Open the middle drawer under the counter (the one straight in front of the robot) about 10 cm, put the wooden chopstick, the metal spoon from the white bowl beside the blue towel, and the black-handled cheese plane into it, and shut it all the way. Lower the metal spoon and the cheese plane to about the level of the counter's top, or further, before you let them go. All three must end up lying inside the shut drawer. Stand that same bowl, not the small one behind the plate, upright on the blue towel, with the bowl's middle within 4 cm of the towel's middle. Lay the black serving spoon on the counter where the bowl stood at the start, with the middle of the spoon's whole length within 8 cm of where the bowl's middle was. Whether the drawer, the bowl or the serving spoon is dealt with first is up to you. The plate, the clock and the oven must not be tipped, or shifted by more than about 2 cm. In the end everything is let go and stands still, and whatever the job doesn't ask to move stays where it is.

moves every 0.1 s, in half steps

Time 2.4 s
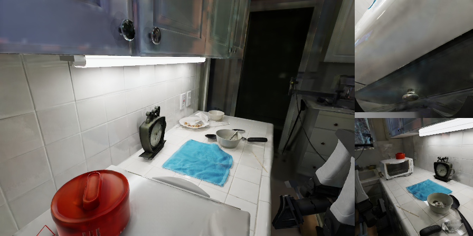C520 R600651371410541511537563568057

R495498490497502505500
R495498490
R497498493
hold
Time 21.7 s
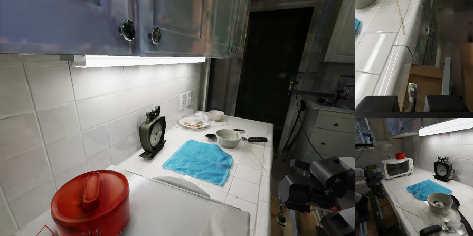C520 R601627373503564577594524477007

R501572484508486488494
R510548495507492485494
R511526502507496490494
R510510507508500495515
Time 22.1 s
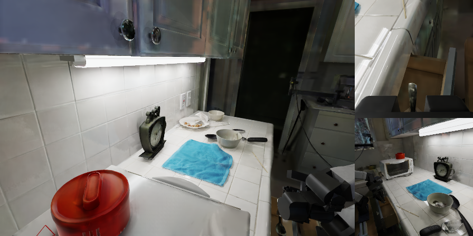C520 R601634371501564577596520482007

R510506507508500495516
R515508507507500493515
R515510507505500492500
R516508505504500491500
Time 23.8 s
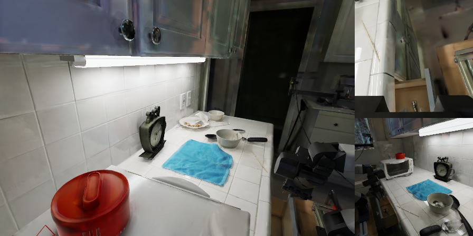C520 R612618382529571563579520442023

R458428628481542526500
R435438644488526530500
R422448650490508530509
R419448650495498530509
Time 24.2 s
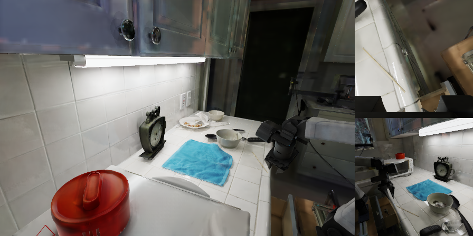C520 R606609404535579550563519424030

R422450650497488527509
R427452646496484524500
R428452647497478522500
R429452649500476522500
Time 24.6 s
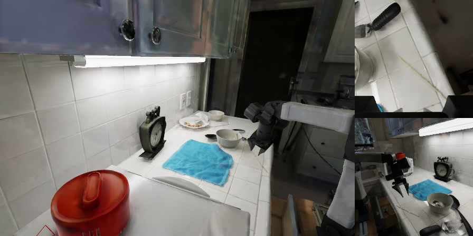C520 R596603429526583549563524426035

R434452653506478520500
R439452656512480518500
R462482621507486512500
R483514585499492504500
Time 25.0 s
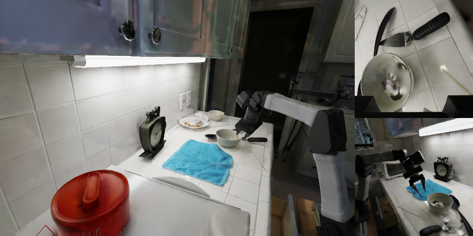C520 R588597452516582555565533432035

R498526539494496501500
R500518519494496501500
R497502508
R496492507
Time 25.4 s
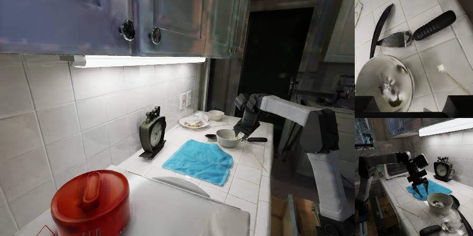C520 R588601455517583553566530431035

R496492507
R497492508
R497496508
R499502504
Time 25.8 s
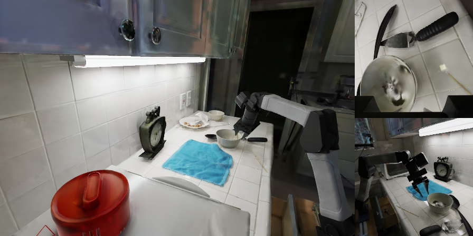C520 R588599456515583554566532432035

R499506502
R498506499
hold
hold
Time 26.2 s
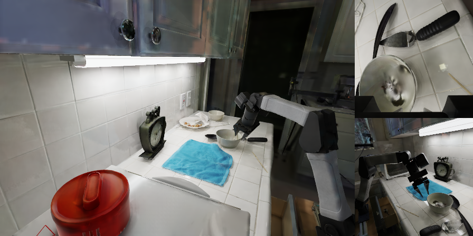C520 R588600456515583554566532432035

hold
R507522514497504498500
R515544529492506497500
R519556536491508496500
R522560536489508495500
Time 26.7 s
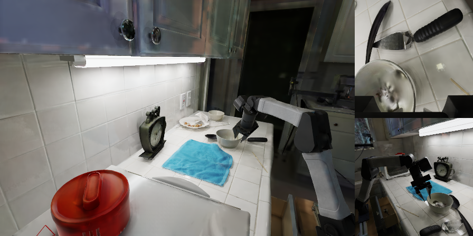C520 R590607460518585549565528429035

R516544527492506497500
R509526523
R504508512
R502498508
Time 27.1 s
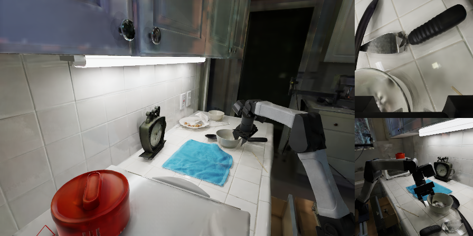C520 R592613462520587546564524427035

R497496508503500499466
R497496508503500499466
R497496508503500499479
hold
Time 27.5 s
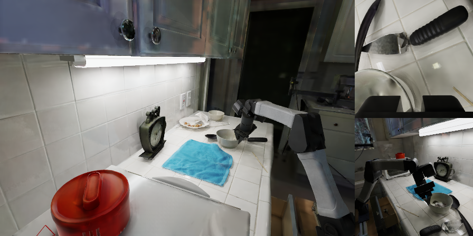C520 R591612463519586546564525427003

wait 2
R503488485495502497498
R505478467487504494498
R493458478495502497498
R480442494506502502498
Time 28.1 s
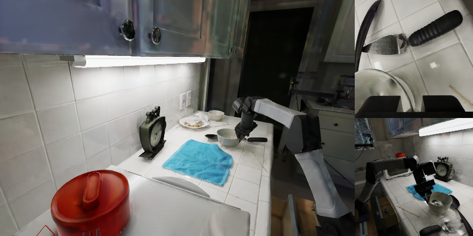C520 R592608462521587545564522427003

R481456500508502503498
R486476496
R494496491
R498504492
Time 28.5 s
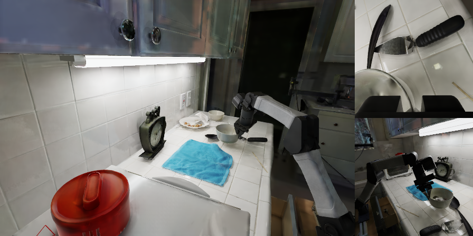C520 R590604462519586547564525428003

R499502494
R498498496
R497496498
R497496498
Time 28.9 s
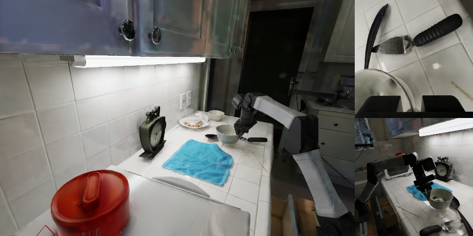C520 R590605462520586546563524427003

R497496498
R498496499
hold
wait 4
R472494489505492503498
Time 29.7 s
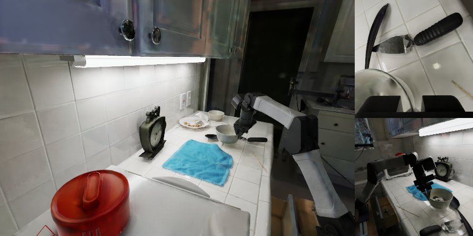C520 R589605462520586546563525427003

R442490479510486507498
R406490443510474507498
R378480420512468510498
R367474407512462510498
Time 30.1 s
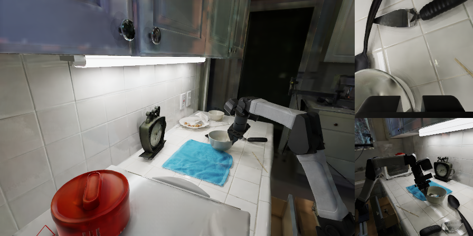C520 R579608452517587546571522433003

R367476404512462510498
R379486414511466509498
R393500419506468506498
R417508444506476506498
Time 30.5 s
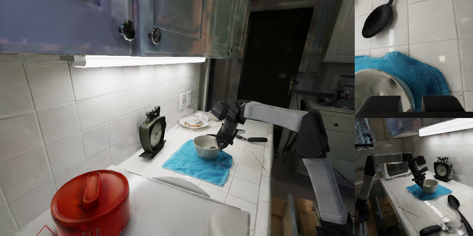C520 R556608433504587550585524453003

R437512461506482506498
R467514481504490505498
R492516495502496504498
R498510499
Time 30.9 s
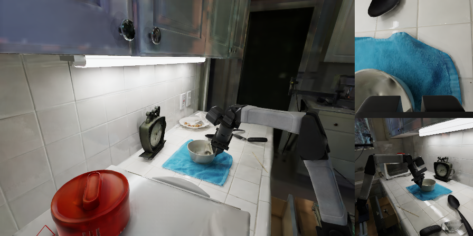C520 R551611428501586551587524458003

R497508501
R497508501499498502527
R497508501499498502527
R497508501499498502523
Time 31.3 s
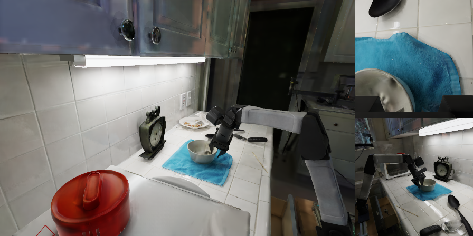C520 R551611429500586551587525458030

R498508499
R499506497
hold
hold
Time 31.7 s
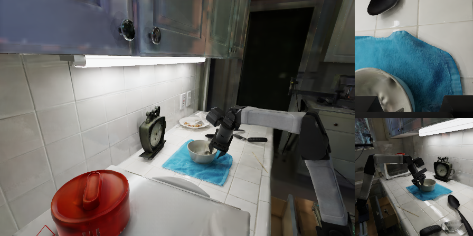C520 R551612428500586551587525458030

hold
hold
hold
hold
R504474483501500506500
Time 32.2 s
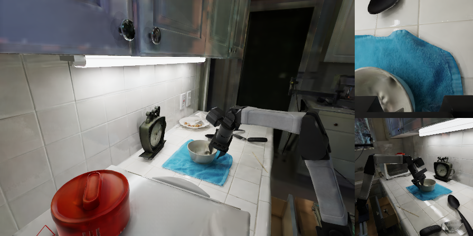C520 R551612428499586550587525458030

R503450466502500511500
R524422492501522527500
R546402528500544543500
R581420562496562547500
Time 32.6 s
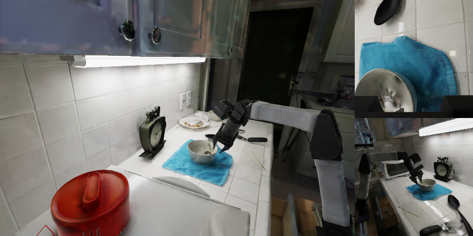C520 R555602428493585552579537451030

R611440586493574548500
R622466591492576542505
R620482583490572541505
R617498576491568539512
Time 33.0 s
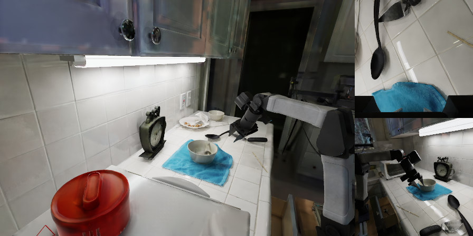C520 R577596444497585552544548424037

R617508576491568539508
R618508579493568541512
R619502582495568540506
R618506586495566540506
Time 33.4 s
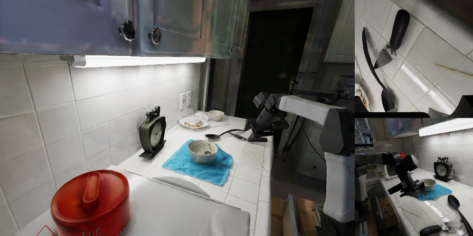C520 R599597456500586550505550414051

R617514588494564539500
R618520591497560534500
R620520590499556528500
R583530573498538518500
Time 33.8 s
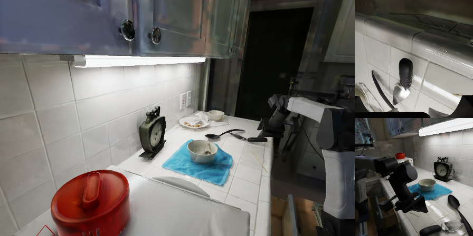C520 R620600468503588548471547416051

R546542561495522511500
R510538535493510507500
R493526522496504507500
R494510513
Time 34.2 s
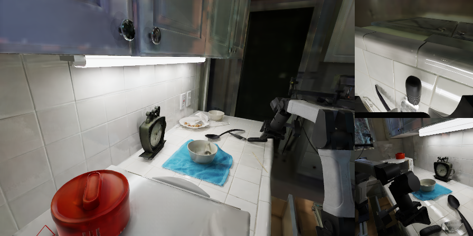C520 R625604473504589546465544417051

R493502510
R495502511
R496502509
R496504509
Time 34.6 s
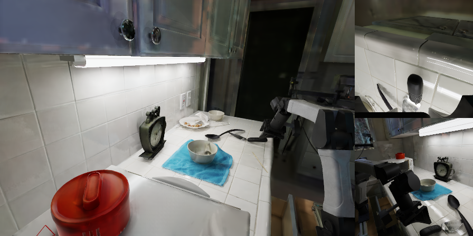C520 R624603474503588547464545418051

R497508505
R496510502
R497508498
R497502498
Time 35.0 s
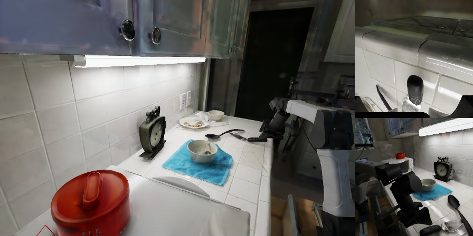C520 R624605475503589546463544418051

hold
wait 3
R499522509496500499500
R497544519491502499500
R497560527489502498500
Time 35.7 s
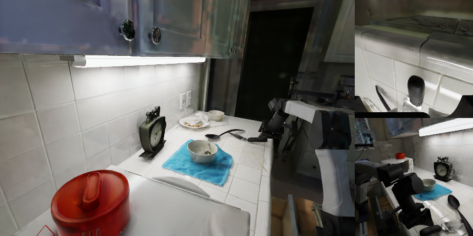C520 R623607477503589545463543418051

R497566522488502500500
R502554516489502498500
R505536515494502498500
R506514513
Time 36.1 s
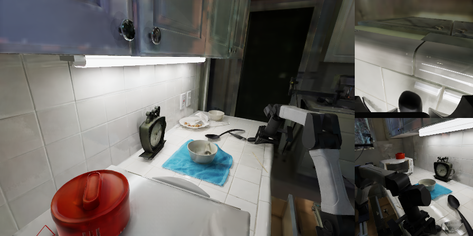C520 R623616479502592540463537415051

R506504506
R505502503
R506502502
R506502502
R506502502
R504502501
R504502501
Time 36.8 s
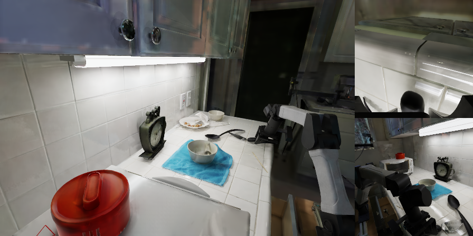C520 R623616480503592540463538415051

R503504499
R503504499
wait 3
R500502500500500500460
R500502500500500500460
R500502500500500500462
